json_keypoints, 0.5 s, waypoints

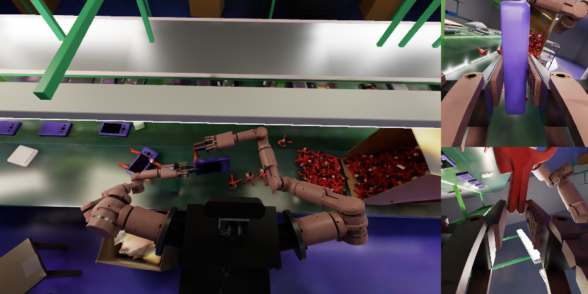R 379 163 313, -19 97 -17, -96 -16 21, 21. L 329 176 166, 17 -99 0, -94 -16 31, 22. Camera -129 31 1253, 48 1 -88, 3 -100 0
{"right": {"points": [402.7, 47.0, 332.8, 399.0, 166.3, 308.6, 359.6, 159.8, 317.1]}, "left": {"points": [308.2, 294.0, 165.2, 309.3, 172.4, 172.1, 348.4, 179.2, 159.0]}}

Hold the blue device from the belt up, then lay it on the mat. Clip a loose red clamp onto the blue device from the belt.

{"right": {"points": [393.4, 44.3, 307.3, 379.3, 161.1, 281.7, 359.9, 157.9, 285.4]}, "left": {"points": [308.2, 294.1, 165.1, 319.5, 174.2, 168.6, 338.2, 177.5, 162.3]}}
